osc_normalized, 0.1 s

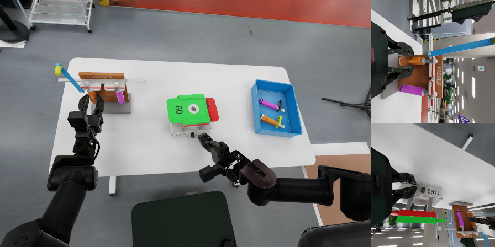R 440 -58 29, 75 31 -58, 54 22 81, 5. L 634 375 111, 98 -5 -18, -5 -100 0, 26. Camera 176 188 850, 37 -21 -91, -16 -97 16

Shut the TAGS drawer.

[-0.057, -0.006, 0.030, -0.013, 0.005, -0.008, 0.36, -0.002, -0.001, -0.004, 0.003, 0.002, 0.013, 0.10]
